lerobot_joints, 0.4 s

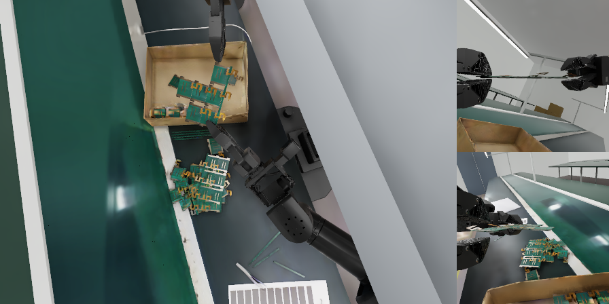R joints -34 -112 57 -128 -157 41 10, 281 -205 301, 26 82 -50, -27 -44 -86, 20. L joints -10 42 -54 -106 -43 -19 22, 347 -72 228, 45 -87 21, -24 -34 -91, 3. Camera 356 117 766, -6 -19 -98, -95 30 0
{"right_j1.pos": -33.8, "right_j2.pos": -112.2, "right_j3.pos": 57.3, "right_j4.pos": -127.8, "right_j5.pos": -156.6, "right_j6.pos": 41.4, "right_j7.pos": 10.3, "right_grip.pos": 22, "left_j1.pos": -9.5, "left_j2.pos": 41.8, "left_j3.pos": -53.6, "left_j4.pos": -105.8, "left_j5.pos": -42.7, "left_j6.pos": -18.7, "left_j7.pos": 21.8, "left_grip.pos": 3}

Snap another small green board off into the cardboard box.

{"right_j1.pos": -34.0, "right_j2.pos": -108.7, "right_j3.pos": 62.6, "right_j4.pos": -126.6, "right_j5.pos": -151.0, "right_j6.pos": 38.5, "right_j7.pos": 19.0, "right_grip.pos": 15, "left_j1.pos": -9.5, "left_j2.pos": 41.8, "left_j3.pos": -53.6, "left_j4.pos": -105.8, "left_j5.pos": -42.7, "left_j6.pos": -18.7, "left_j7.pos": 21.8, "left_grip.pos": 0}
